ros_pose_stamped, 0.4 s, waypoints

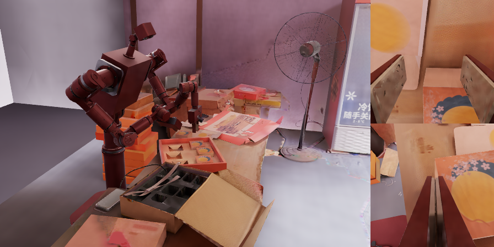R 234 202 70, 14 73 -67, 98 -20 -1, 0. L 353 238 71, 4 0 -100, -2 -100 0, 44. Camera 977 -1679 846, -32 88 -34, 94 34 0
right_pose: {position: {x: 0.2335, y: 0.2020, z: 0.0701}, orientation: {x: -0.709, y: -0.577, z: -0.311, w: 0.260}}
right_gripper: {position: 0.0000}
left_pose: {position: {x: 0.3531, y: 0.2382, z: 0.0713}, orientation: {x: -1.000, y: 0.012, z: -0.018, w: 0.001}}
left_gripper: {position: 0.0445}

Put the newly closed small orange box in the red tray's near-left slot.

left_pose: {position: {x: 0.3521, y: 0.2291, z: 0.0719}, orientation: {x: -1.000, y: 0.013, z: 0.002, w: 0.002}}
left_gripper: {position: 0.0441}
